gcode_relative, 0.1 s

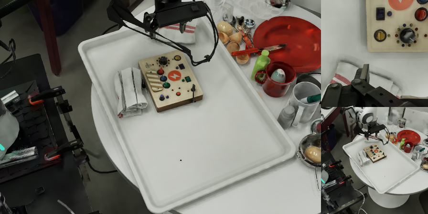R 569 96 126, 0 0 -100, -100 6 0, 84. Camera 201 -725 1060, 22 52 -83, 92 -39 0

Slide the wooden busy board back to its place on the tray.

G91 G1 X0.9 Y4.2 Z-4.5 A-0.1 B0.1 C0.2 S59.9
